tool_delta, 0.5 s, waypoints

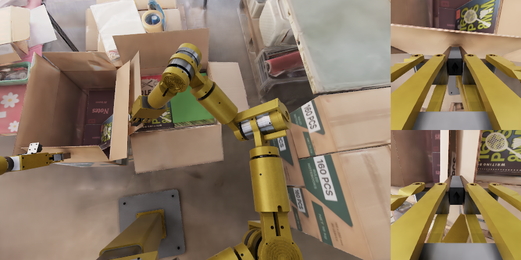R -181 729 219, -44 90 -1, 89 44 12, 0. L -434 757 90, 8 97 22, 99 -10 11, 0. Camera 1139, 7 96 26, 100 -8 0

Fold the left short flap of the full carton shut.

R505530509503502496500 L524500516499503500500
